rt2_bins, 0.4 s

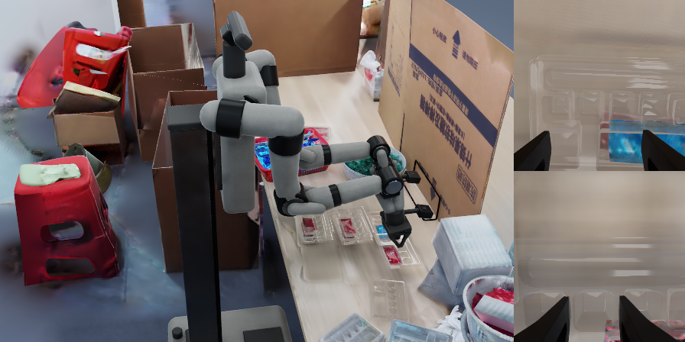R 501 -151 90, 24 0 -97, -1 -100 0, 28. L 533 15 94, 29 0 -96, -3 -100 -1, 51. Base. Camera -134 -1434 1283, 13 82 -56, 99 -15 0

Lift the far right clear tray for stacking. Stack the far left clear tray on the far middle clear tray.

0 130 144 126 126 131 125 181 113 164 137 125 118 125 107 128 128 128
